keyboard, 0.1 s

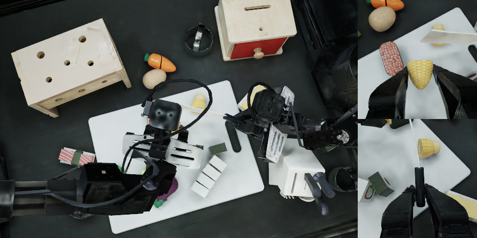R 121 663 127, -71 68 21, 32 4 95, 12. L -26 648 112, 16 77 61, 98 -5 -20, 35. Camera 725, -1 98 20, 100 1 0

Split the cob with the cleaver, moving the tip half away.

R> a2 i2 q2 l1 x12 L> a15 i1 j1 x5
